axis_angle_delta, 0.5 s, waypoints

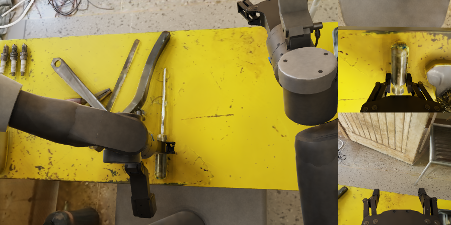R 462 -233 256, 78 12 -61, 16 -99 1, 72. L 217 3 23, 1 0 -100, -1 100 0, 27. Camera 156 -206 843, 18 23 -96, 4 -97 -22

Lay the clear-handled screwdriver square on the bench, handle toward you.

right position: -0.1 0.3 -0.1; rotation: -0.80 0.12 0.59 2.3
left position: -0.1 -0.1 -0.2; rotation: -0.22 -0.10 -0.97 0.2; gripper: 4.3
